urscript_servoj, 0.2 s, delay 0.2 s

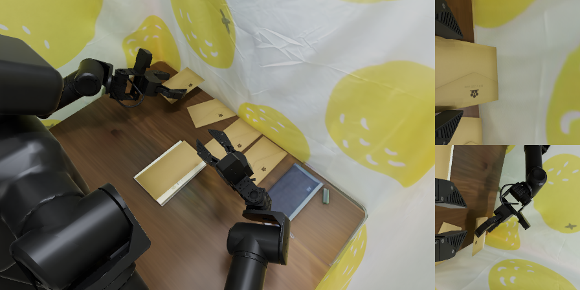R joints 13 -55 9 -113 -29 -15 50, 375 -108 160, 23 95 -21, 94 -17 29, 37. L joints -3 34 -11 -121 51 48 29, 537 196 54, 82 -11 -56, -12 -99 2, 104. Camera 57 -451 838, 40 38 -84, 68 -73 -1
servoj([0.2203, -0.9520, 0.1569, -1.9699, -0.5044, -0.2688, 0.8804]) # right
rq_move(168) # right
servoj([-0.0453, 0.5903, -0.1979, -2.1166, 0.8927, 0.8315, 0.5110]) # left
rq_move(9) # left

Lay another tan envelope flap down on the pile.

servoj([0.3286, -0.9640, 0.0306, -2.1361, -1.1062, 0.2493, 0.6941]) # right
rq_move(165) # right
servoj([0.2300, 0.6356, -0.3622, -2.2467, 0.5332, 0.3067, 0.3147]) # left
rq_move(34) # left
